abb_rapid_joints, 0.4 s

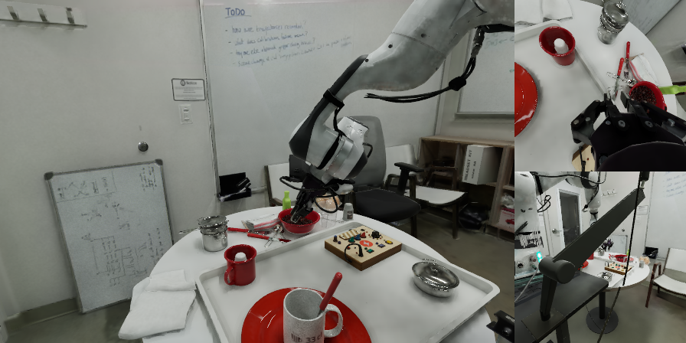R joints -14 56 21 -100 40 180 77, 721 49 135, 43 27 -86, 79 -56 23, 26. Camera 119 489 480, 86 -44 -26, -47 -88 -4
MoveAbsJ [-13.9,56.2,21.3,-100.4,39.6,180.0,77.0], vmax, fine, tool0;
g_MoveTo 26.4;

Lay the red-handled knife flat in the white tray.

MoveAbsJ [-4.7,68.7,15.6,-81.0,41.8,180.5,87.4], vmax, fine, tool0;
g_MoveTo 26.7;
